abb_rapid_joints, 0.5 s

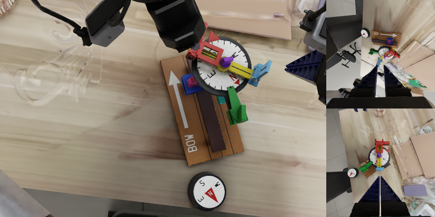R joints -62 -59 43 -127 -81 76 -86, 321 -43 253, 13 49 -86, 96 -29 -2, 5. L joints -69 73 -46 -104 115 84 -74, 327 132 304, -18 -40 -90, 88 33 -33, 20. Camera 126 220 847, 17 -10 -98, 9 -99 12
T_ROB_R: MoveAbsJ [-61.6,-58.9,43.0,-127.2,-80.7,76.2,-85.9], vmax, fine, tool0;
T_ROB_R: g_MoveTo 4.7;
T_ROB_L: MoveAbsJ [-69.4,73.2,-45.9,-104.5,115.5,84.1,-73.6], vmax, fine, tool0;
T_ROB_L: g_MoveTo 19.8;

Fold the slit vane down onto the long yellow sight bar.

T_ROB_R: MoveAbsJ [-62.8,-51.1,48.0,-122.2,-74.6,75.4,-84.6], vmax, fine, tool0;
T_ROB_R: g_MoveTo 4.0;
T_ROB_L: g_MoveTo 19.3;
